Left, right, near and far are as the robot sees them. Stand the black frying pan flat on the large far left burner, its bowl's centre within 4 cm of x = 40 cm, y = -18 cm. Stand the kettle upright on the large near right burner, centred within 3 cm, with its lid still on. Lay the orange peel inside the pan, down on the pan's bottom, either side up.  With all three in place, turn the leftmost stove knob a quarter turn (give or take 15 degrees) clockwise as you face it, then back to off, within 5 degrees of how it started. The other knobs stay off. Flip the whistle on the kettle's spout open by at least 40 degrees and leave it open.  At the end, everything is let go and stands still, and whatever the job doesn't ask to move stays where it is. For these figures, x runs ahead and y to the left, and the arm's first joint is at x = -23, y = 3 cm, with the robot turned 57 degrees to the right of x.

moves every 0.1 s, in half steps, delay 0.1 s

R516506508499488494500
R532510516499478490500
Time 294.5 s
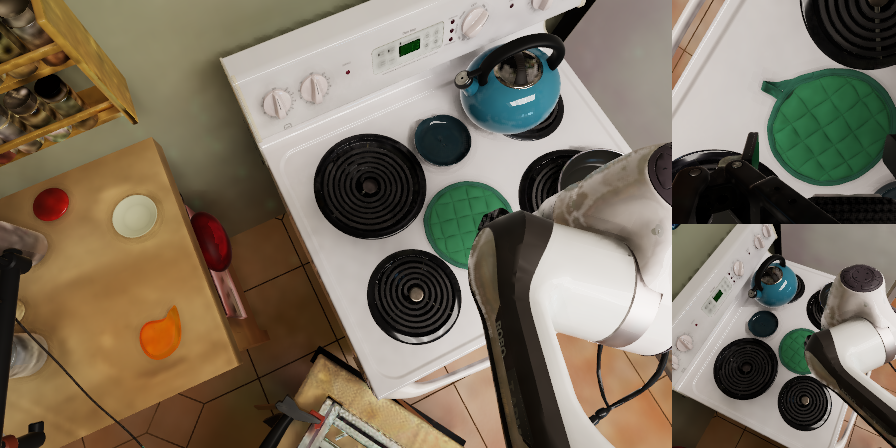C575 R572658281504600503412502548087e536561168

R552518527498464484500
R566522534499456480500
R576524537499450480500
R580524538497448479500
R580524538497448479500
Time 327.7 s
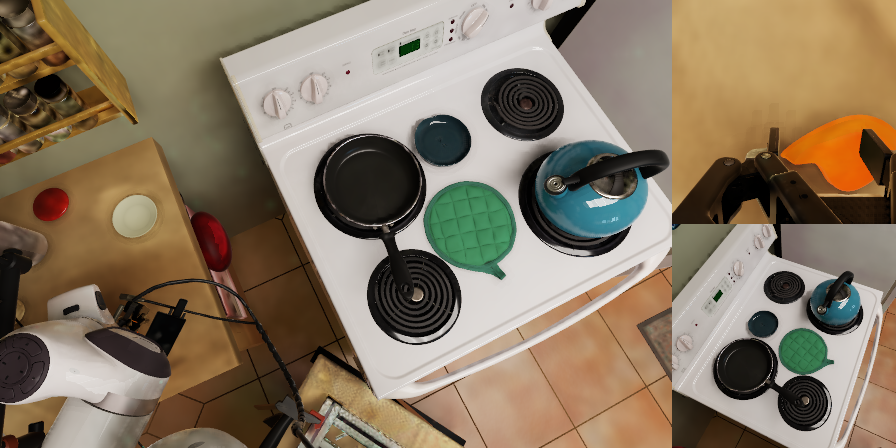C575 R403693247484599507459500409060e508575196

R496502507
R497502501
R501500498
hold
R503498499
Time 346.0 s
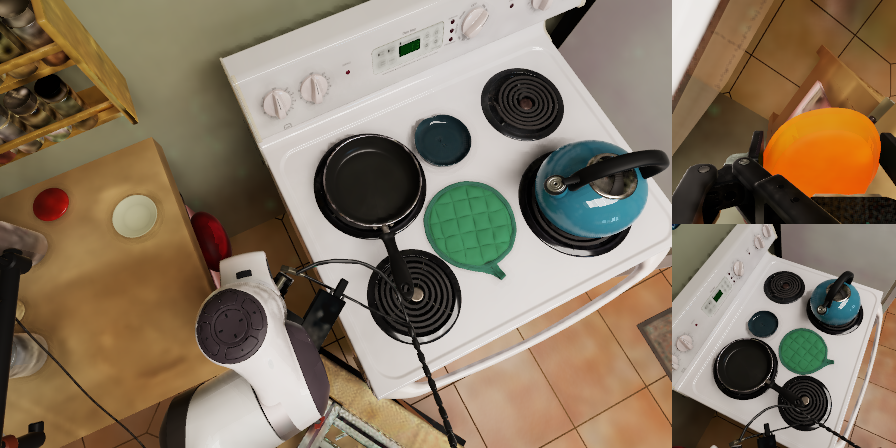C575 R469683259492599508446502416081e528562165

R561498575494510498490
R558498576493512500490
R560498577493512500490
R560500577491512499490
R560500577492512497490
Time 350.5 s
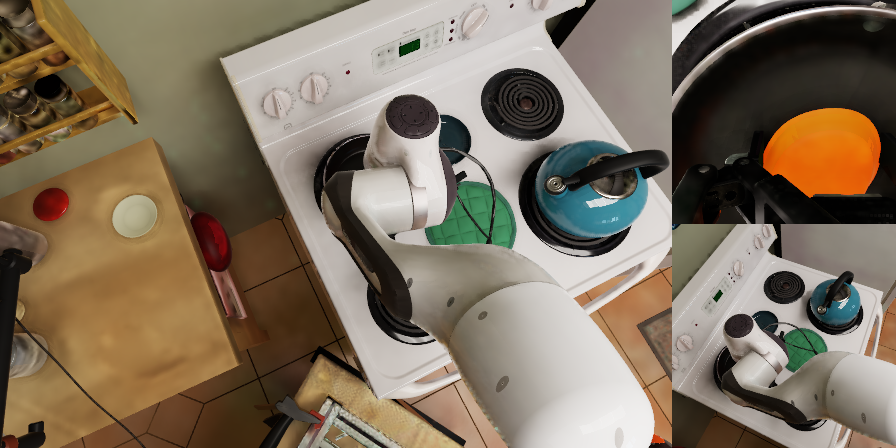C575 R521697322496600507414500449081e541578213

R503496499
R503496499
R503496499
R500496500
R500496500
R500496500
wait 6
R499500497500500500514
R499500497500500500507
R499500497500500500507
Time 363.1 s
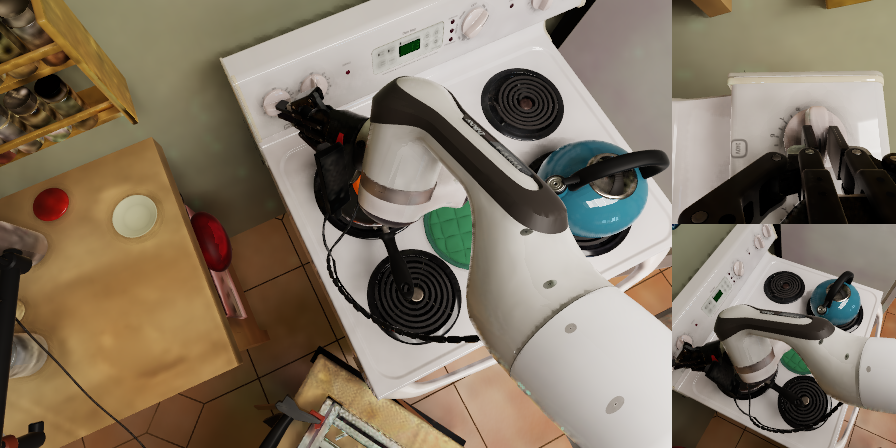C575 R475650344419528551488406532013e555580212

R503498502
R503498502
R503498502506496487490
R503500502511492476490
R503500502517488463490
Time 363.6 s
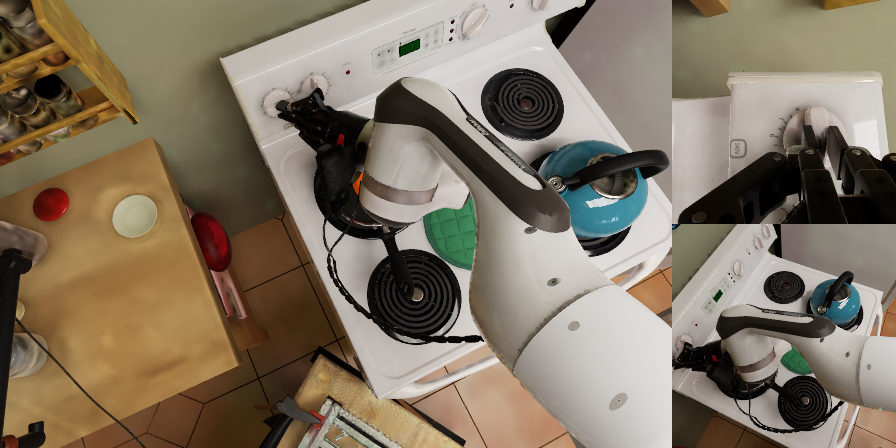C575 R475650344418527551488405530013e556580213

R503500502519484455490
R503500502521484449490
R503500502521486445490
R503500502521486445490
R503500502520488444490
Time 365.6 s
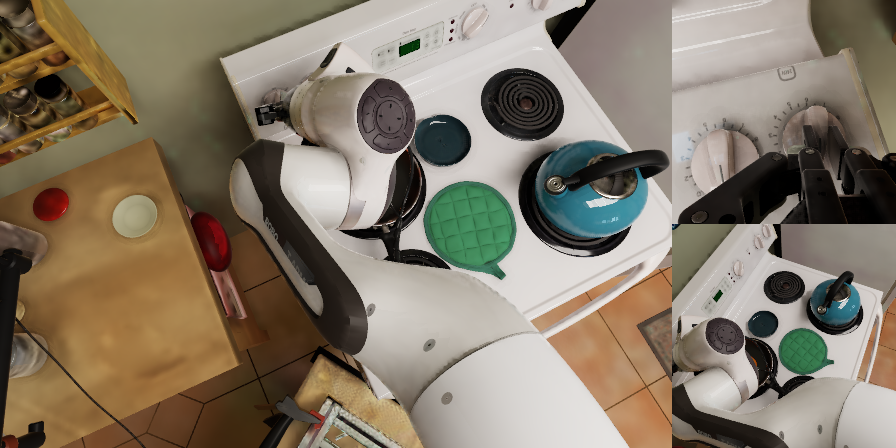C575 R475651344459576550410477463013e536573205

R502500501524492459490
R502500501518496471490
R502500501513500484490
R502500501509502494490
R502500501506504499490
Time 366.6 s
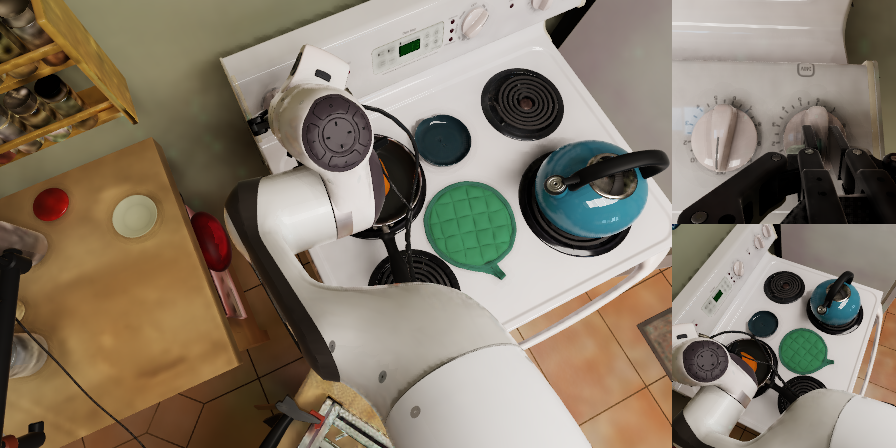C575 R476651343472578556410499455018e533572204

R491488503507504500539
R481478507509502501530
R475476505508502503521
R479480503505500503512
R489484502
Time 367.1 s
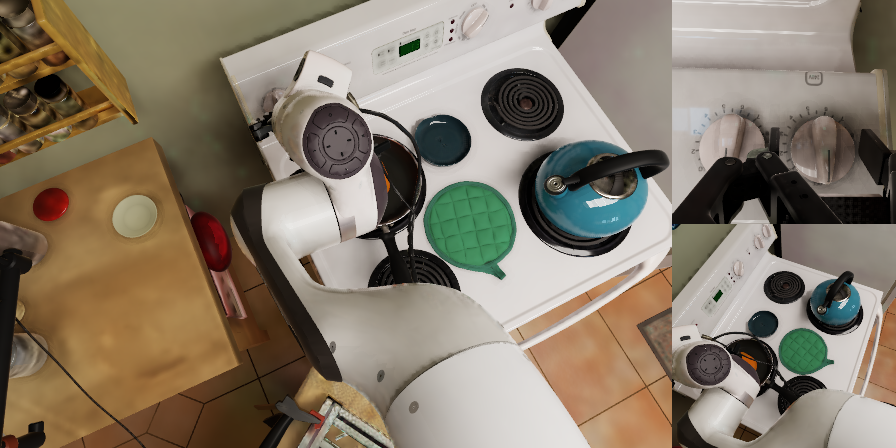C575 R476652344473577557410501457060e533572204

R499490502
R503494502
hold
hold
hold
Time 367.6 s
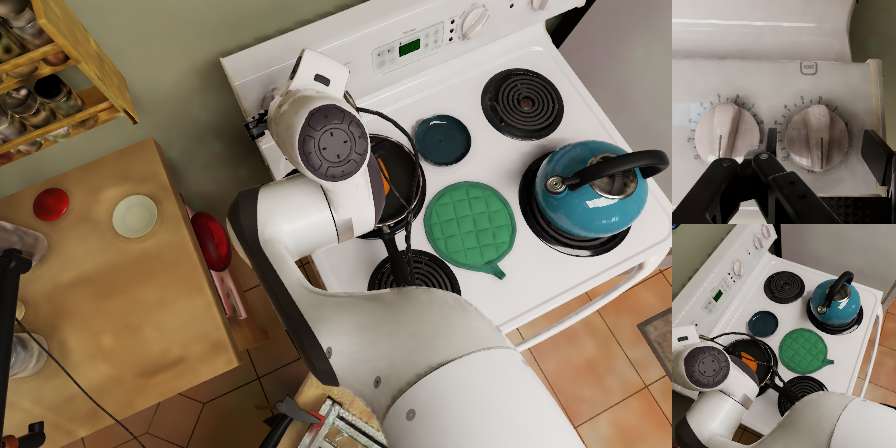C575 R475650344473576558410501457062e533571203

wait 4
R507484485
R516466472
R537456457496508500500
R556454443493512496500
R578472439488524497500
R593490441483536496500
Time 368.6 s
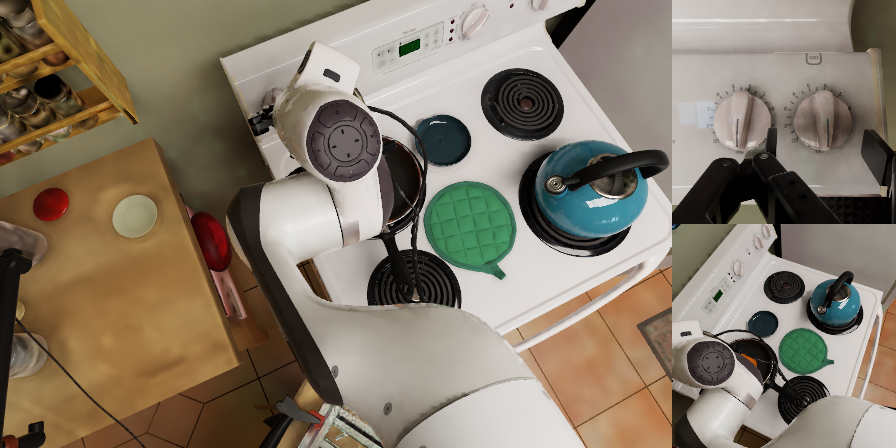C575 R480644341474576559408499461062e533569198

R604506446481544497500
R609516454481546497500
R608520458481548497500
R607522460482548498500
R606520461483548496500
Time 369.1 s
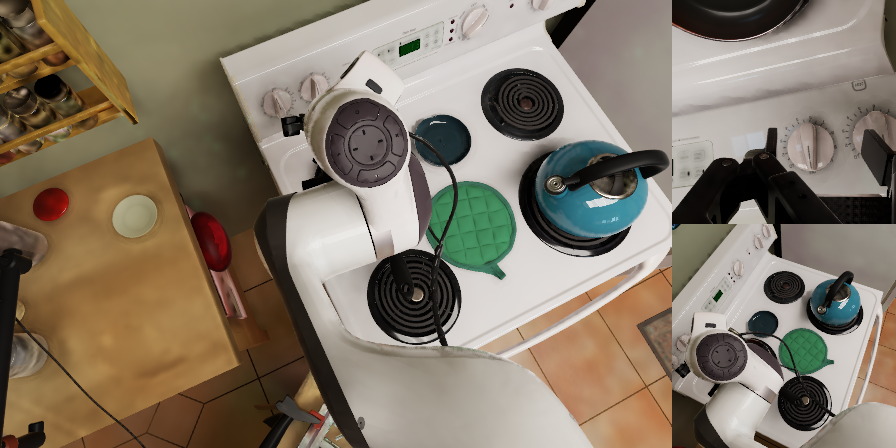C575 R497644335489583555401496487062e534566190

R605518463483546496500
R603518462482546495500
R603516462481546497500
R604516465483546496500
R602512468483548496500
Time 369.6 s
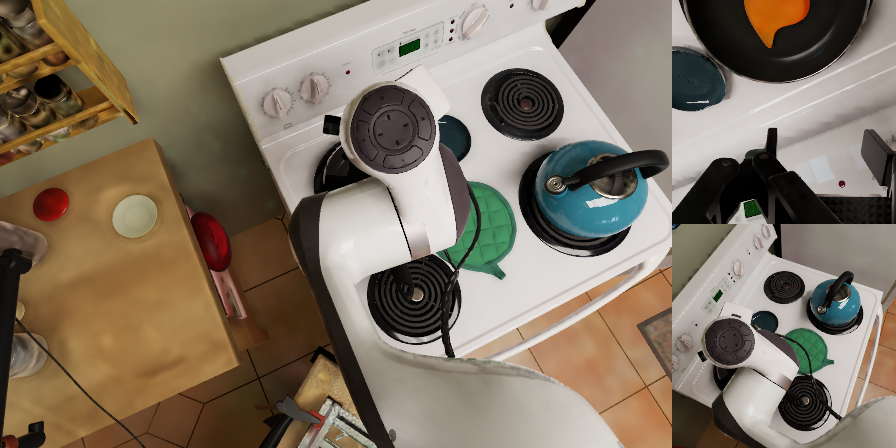C575 R515648330504588547401495516062e536565187

R602512471483548496500
R601510473483548496500
R601510477490546493500
R601508480498546489500
R601510480504546483500
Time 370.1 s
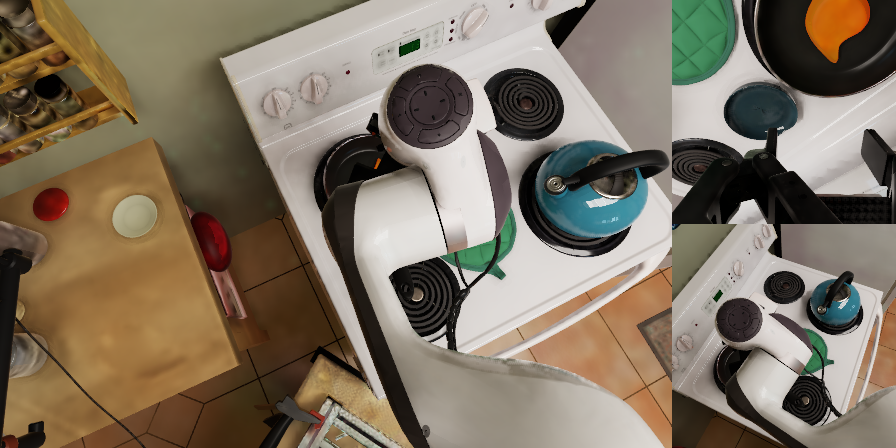C575 R534651325516592536411498545062e537565187

R601512477508546481500
R599516472509546482500
R599518469510546480500
R600516467510546480500
R601514465510546480500
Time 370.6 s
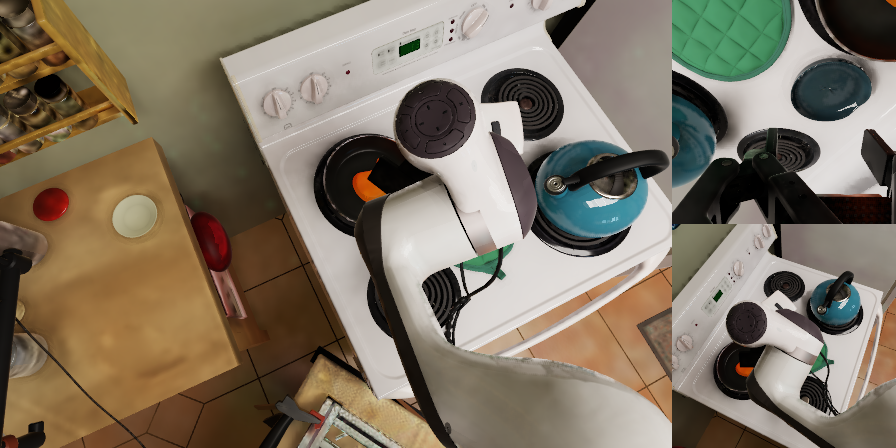C575 R552653323535588533428503569062e539565187

R600514467510546480500
R602514468510546480500
R601514470510546480500
R598516473510546480500
R598520478511546479500
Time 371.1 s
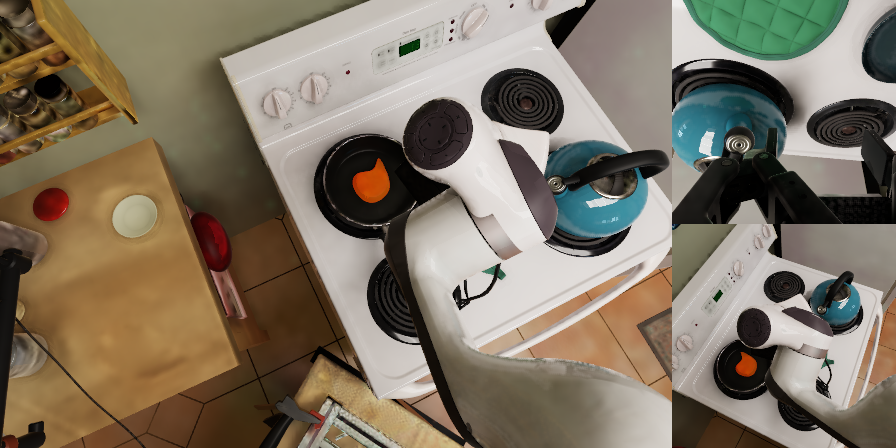C575 R570655317553581525452504587062e540565187

R597522482513546480500
R596528488512544482500
R594532494512542482500
R569526504507530485500
R560528510504518491500
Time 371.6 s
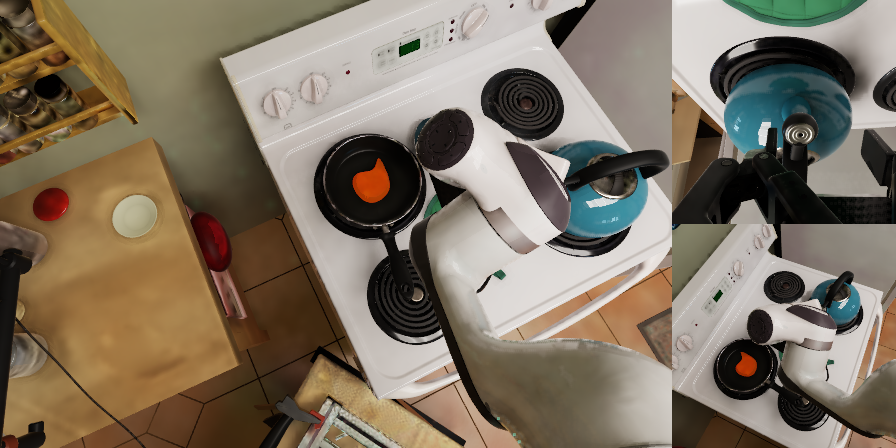C575 R587659312566574514478501598062e542566191

R552530515502508494500
R551528514500504496500
R543524514
R534524517
R527522520
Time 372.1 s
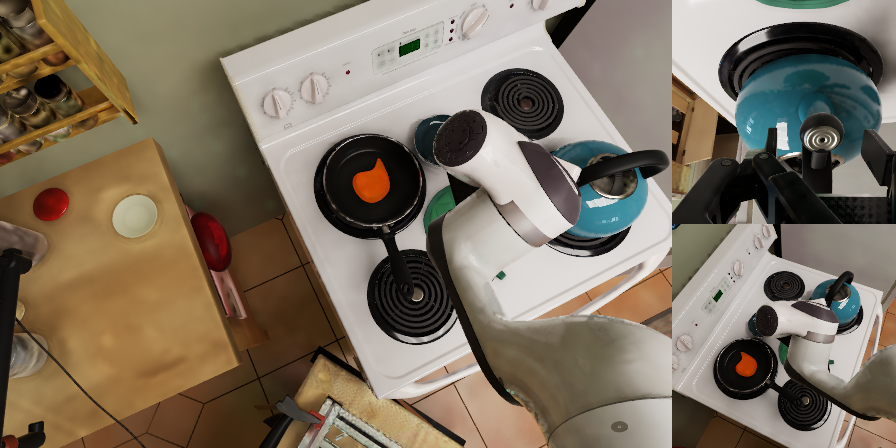C575 R596664311569572509486501599062e544568196

R522522521
R522520521
R519520522
R520520520
R520520520
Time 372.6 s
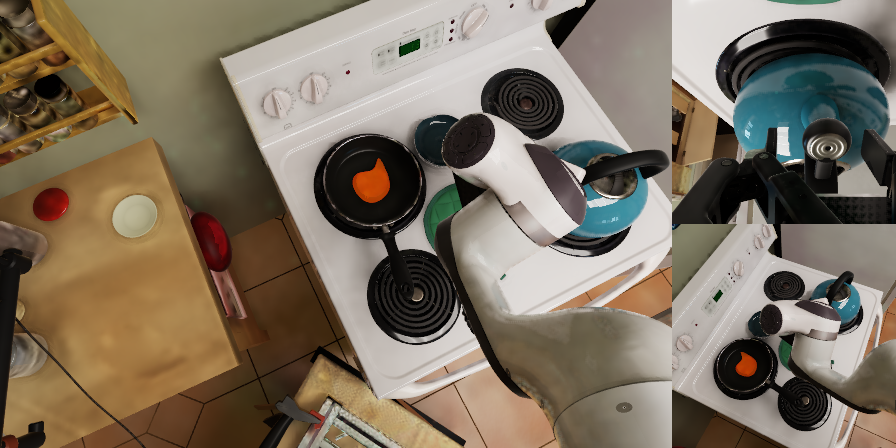C575 R599667312569572509486501599062e545569198

R517516521
R513512520
R509508520
R507506519
R505506518
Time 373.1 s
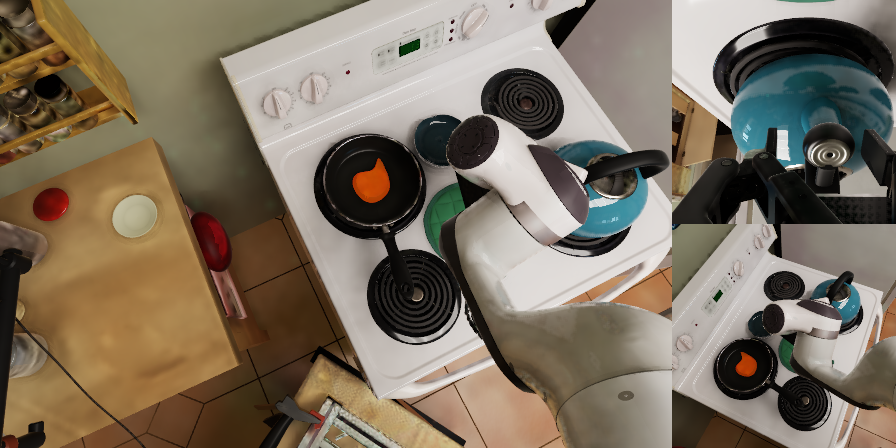C575 R601668312569572509486501599062e546570199

R506506513
R503506509
R501504506
hold
hold
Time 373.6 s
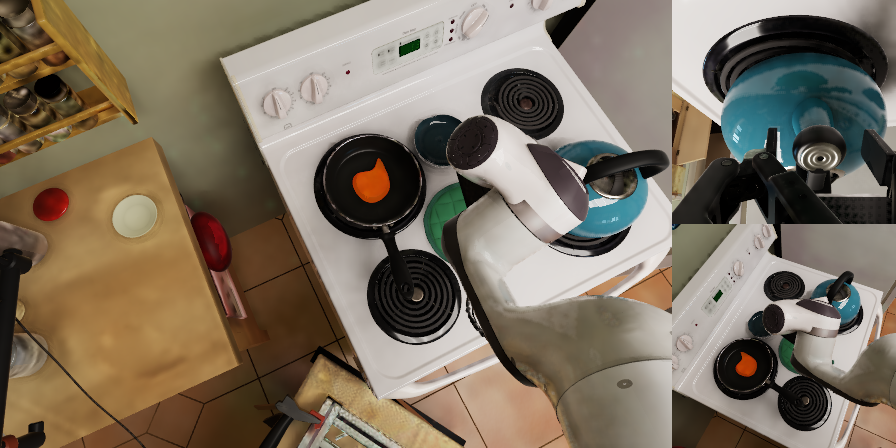C575 R602669314569571511484500599062e547570200

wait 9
R500498496
R500498496
R500498496
R500498496
R500498496
hold
hold
R499500497498500499460
R499500497498500499460
R499500497498500499460
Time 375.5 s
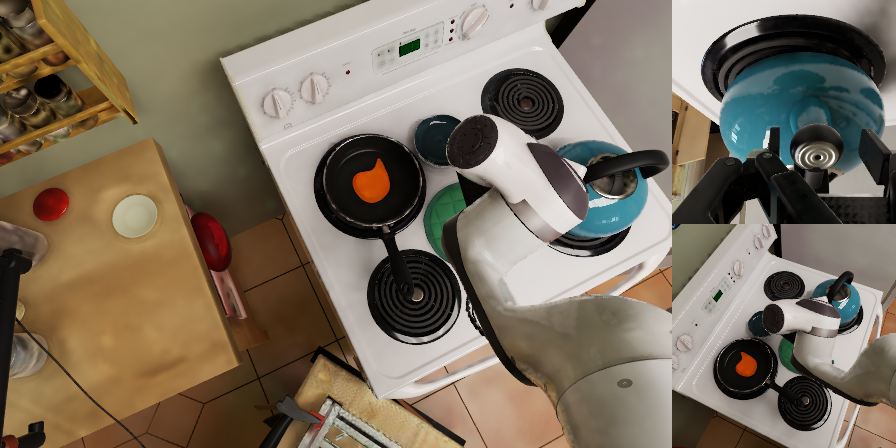C575 R602669315569571511484500599054e547570200

R500500496498500499460
R500500496498500499460
R500500496498500499460
R500500496498500499460
hold
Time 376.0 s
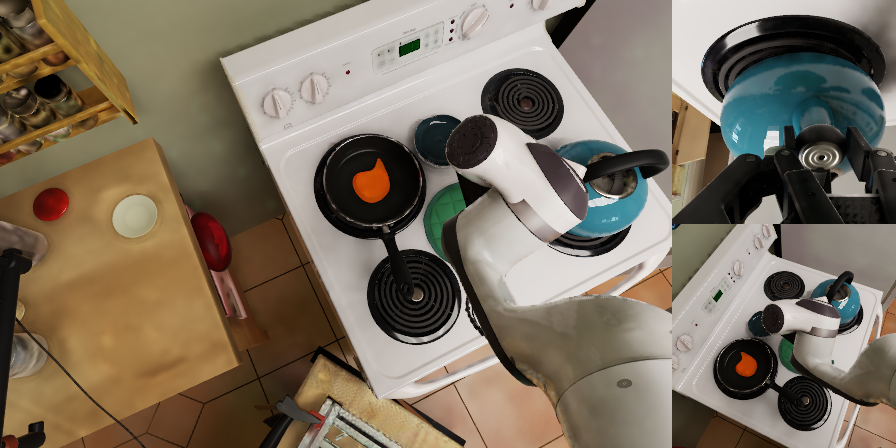C575 R602669314569571511484500599040e547570200

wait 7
R499498494499498513490
R499498494494498527490
R496496495493498543490
R496494500491496554490
R495494508492496559490
R496492517494496561490
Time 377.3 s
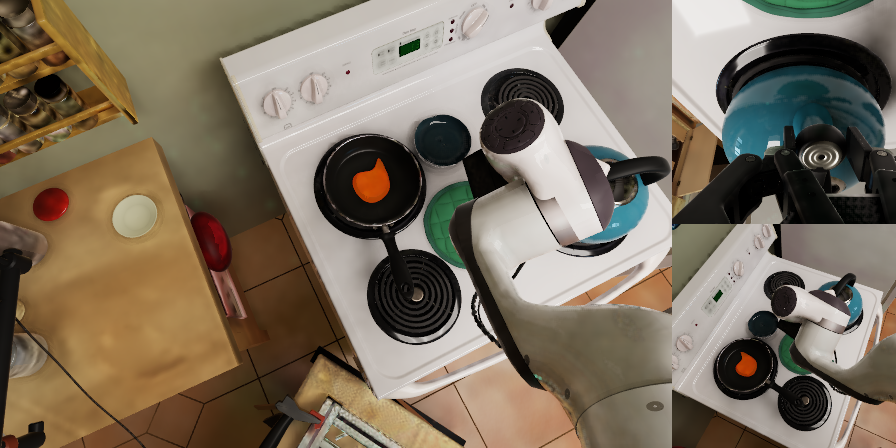C575 R601669311556583507485502599040e548569198

R496492521494496561490
R496492524495496559490
R497490527495498559490
R499490531495498559490
R502490534494498561490
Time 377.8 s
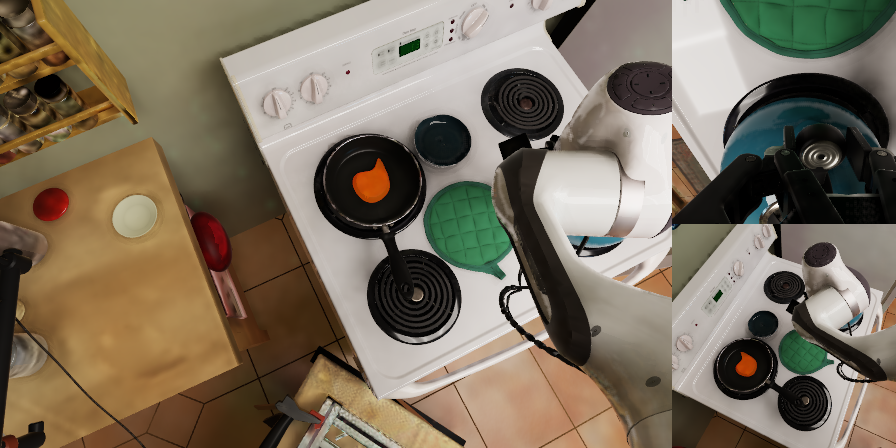C575 R599667309523597502484502599039e551570197

R505490537494498561490
R505490539495500559490
R507490540496500554490
R509494541498500539490
R510498540501500524490
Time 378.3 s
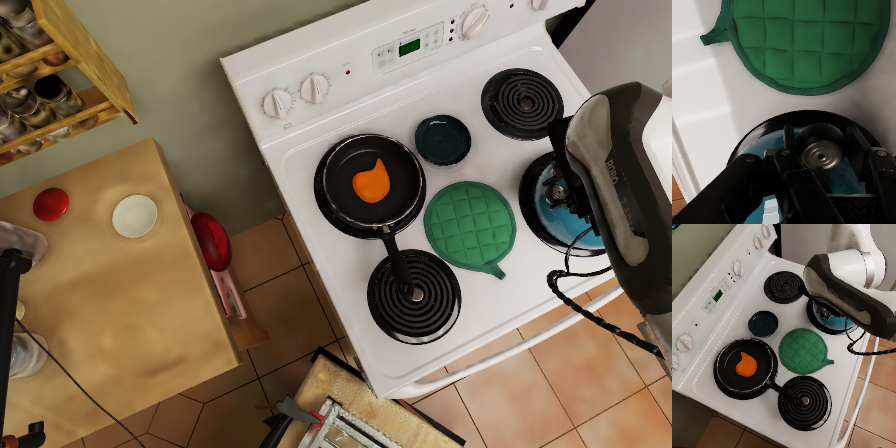C575 R598665308489599495483503598039e559574203

R510500540504500512490
R511502538507500507490
R511502538508500505490
R511502538508500505490
R512502536507500504490
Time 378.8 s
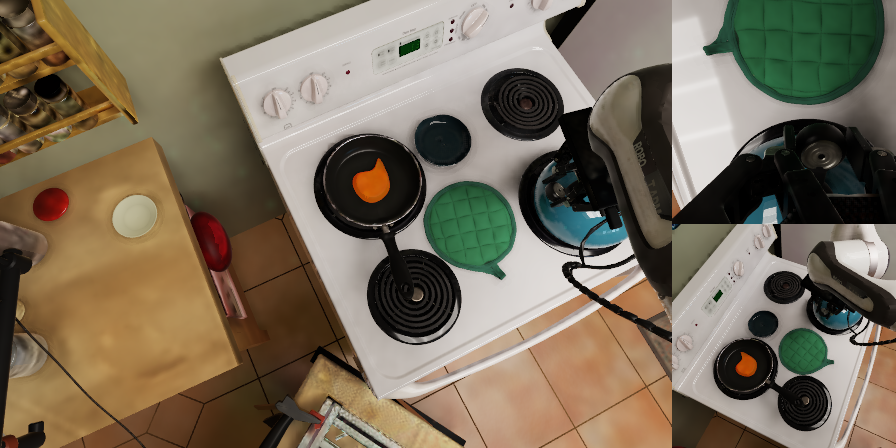C575 R597665309482598493483504598039e561577206

R512500529506500502490
R511500524
R510500518
R509500515
R507500514
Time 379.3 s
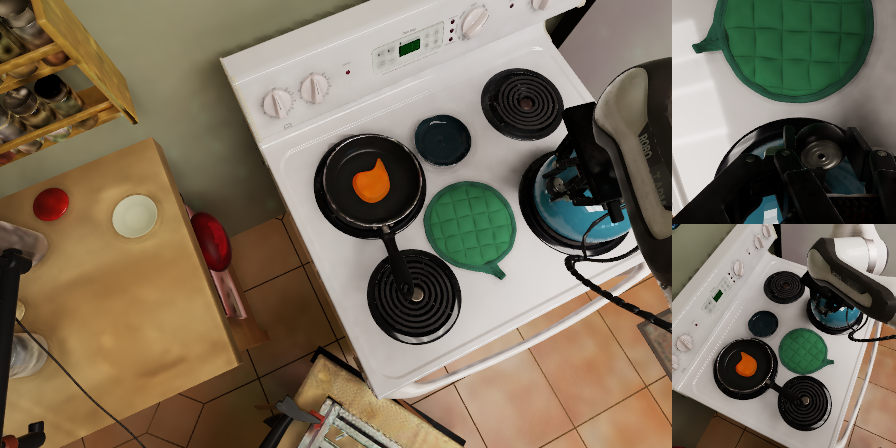C575 R598665312481598494483502598039e563578207

R507500512
R506500509
R506500506
R504500505
R504500505
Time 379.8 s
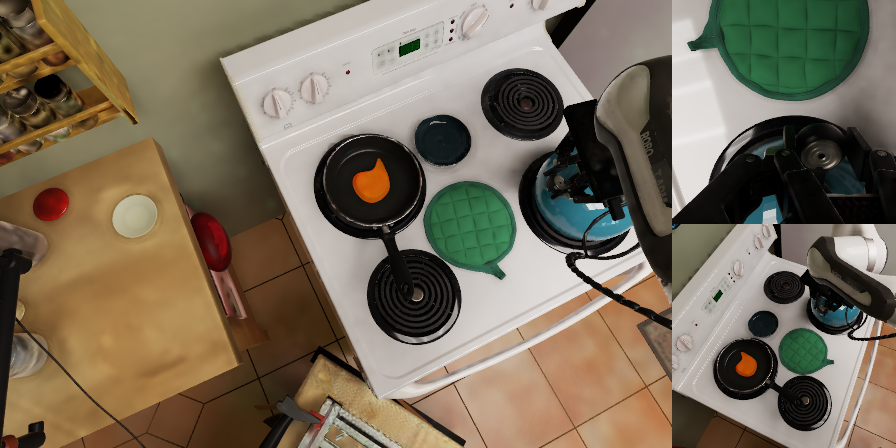C575 R598665313481598495483502598039e563579208

R503500502
hold
R501500498502500501530
R499500497500500500530
R499500497500500500530
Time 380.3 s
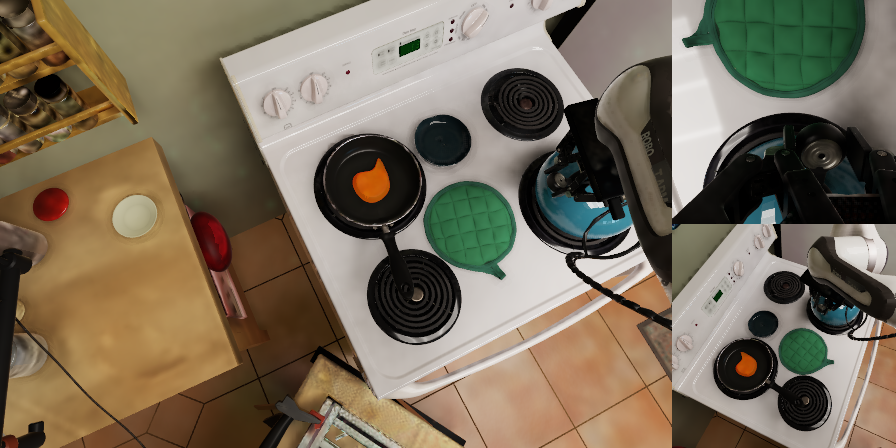C575 R599665314481598497482500598043e563579208

R495500490497502501523
R493498486494502501514
R493498486494502501505
R493498486
R493498486
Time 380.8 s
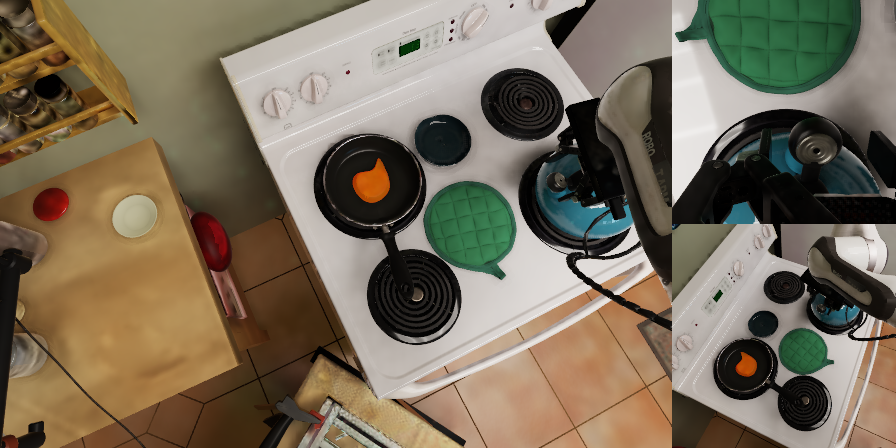C575 R600666315481598498482499598070e563579208

R493498488
R495496492
R499496494
R499496497
R499496497
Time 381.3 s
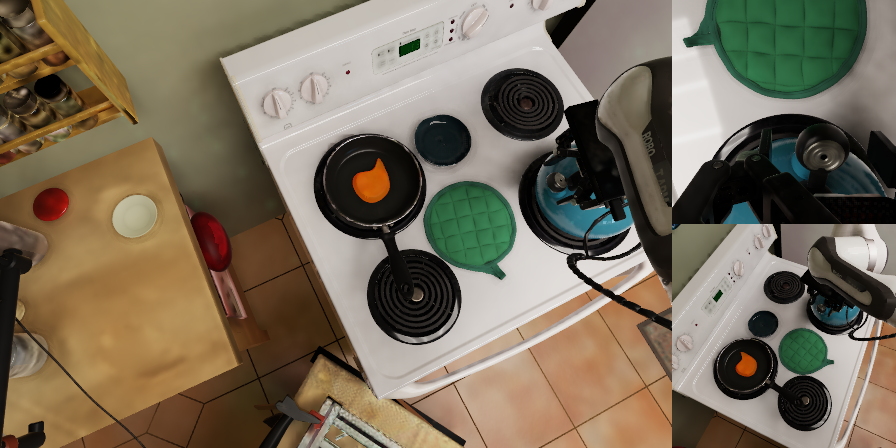C575 R599666313480598496482500598070e563579208

R500496500
hold
hold
hold
R486486496
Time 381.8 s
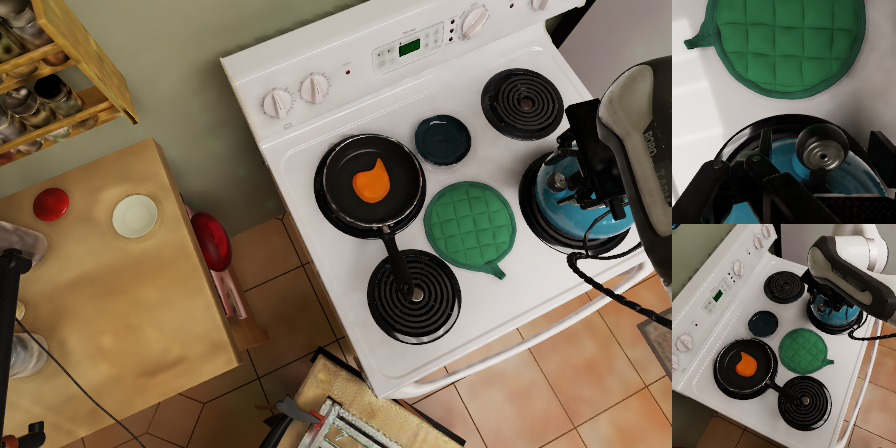C575 R599665313481598496483501599070e563579208

R471470493
R456452491
R445438488
R442430486
R442428486
R447428487
